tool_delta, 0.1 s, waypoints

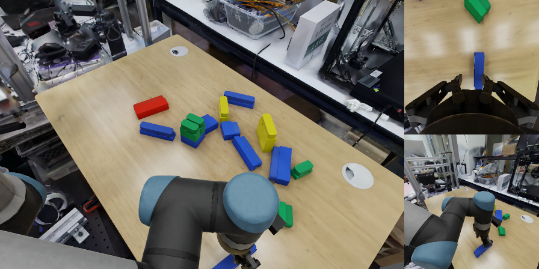R 64 592 127, -1 100 0, 56 1 -83, 52. Camera 671, 0 79 61, 100 0 0

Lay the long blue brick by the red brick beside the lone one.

R503496483499501500499
